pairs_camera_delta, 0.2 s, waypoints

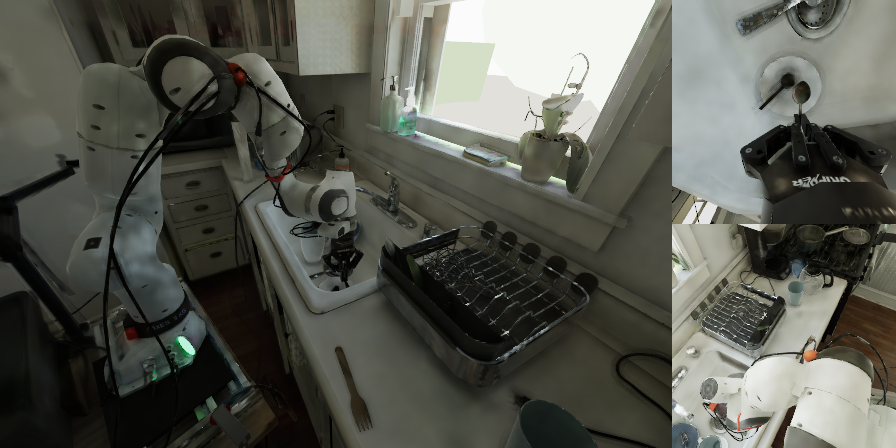R 25 171 877, 4 94 35, 97 -12 22, 6. Camera 553, 0 -84 -54

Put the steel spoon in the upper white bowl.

position x=+5 y=+15 z=+17 rotation rx=+0.1 ry=+0.8 rz=-1.0 grip=-6
